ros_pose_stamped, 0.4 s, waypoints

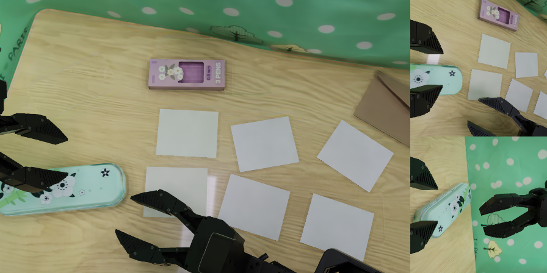R 216 125 84, 25 91 -34, 97 -26 0, 49. L 286 244 132, 11 -49 -87, -97 -23 0, 50. Camera 150 3 766, 29 4 -96, 12 -99 0
right_pose: {position: {x: 0.2161, y: 0.1253, z: 0.0845}, orientation: {x: -0.650, y: -0.498, z: -0.456, w: 0.348}}
right_gripper: {position: 0.0490}
left_pose: {position: {x: 0.2861, y: 0.2436, z: 0.1317}, orientation: {x: 0.758, y: -0.599, z: 0.202, w: 0.160}}
left_gripper: {position: 0.0498}

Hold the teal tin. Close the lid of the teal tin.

finished: true
